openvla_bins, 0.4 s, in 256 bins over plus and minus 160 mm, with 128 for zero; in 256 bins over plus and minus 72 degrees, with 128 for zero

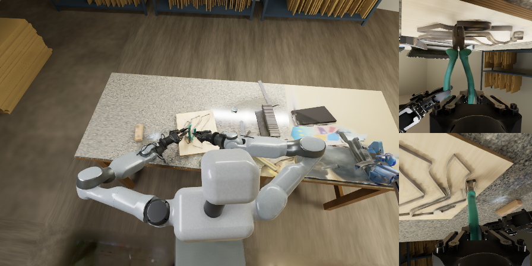R -30 0 1263, -65 -19 73, -72 46 -52, 18. L -69 -24 1281, 81 -48 33, -58 -68 45, 15. Camera 1234, -2 -50 -87

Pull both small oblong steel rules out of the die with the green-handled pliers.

127 128 129 128 128 128 0 129 129 127 128 127 129 0
